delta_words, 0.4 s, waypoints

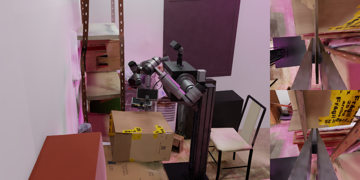R 42 853 1764, -8 36 -93, -99 -10 4, 0. L 81 791 1679, -7 91 -40, -100 -9 -3, 3. Camera 1033, 0 34 94, 100 0 0

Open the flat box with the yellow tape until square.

R right 0 tipaway 0 L right 1 down 1 away 4 tipnear 2 close 3
